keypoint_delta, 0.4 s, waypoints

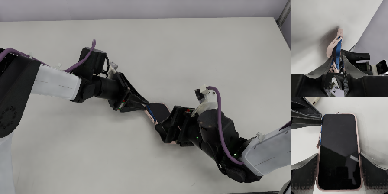R 81 663 374, -49 41 77, 83 50 26, 75. L 3 656 445, 78 58 23, 49 -80 35, 17. Camera 707, 1 81 58, 100 -2 0

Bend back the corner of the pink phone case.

R500500500511506503489494497 L505505501504491503495506497
